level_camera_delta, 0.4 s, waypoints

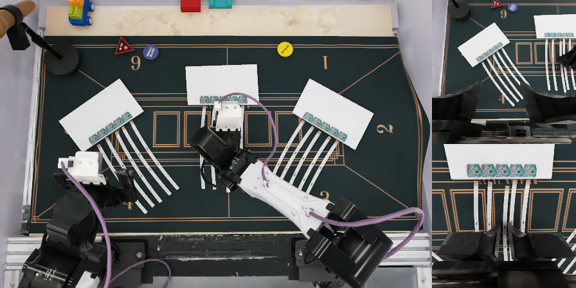R 33 796 118, 1 77 64, 100 0 -2, 19. L -249 662 11, 1 62 79, 100 -1 0, 93. Camera 813, 1 99 12, 100 -1 0

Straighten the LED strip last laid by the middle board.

R501501499501500501493 L500500500499500500500
